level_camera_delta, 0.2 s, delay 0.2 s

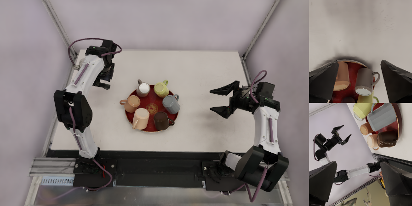R 262 707 428, -70 45 56, 17 87 -47, 86. L -243 763 580, -37 89 24, 11 -22 97, 83. Camera 939, 0 86 50, 100 0 0

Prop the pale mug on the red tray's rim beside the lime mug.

R500500500500500500501 L476495485498491494501
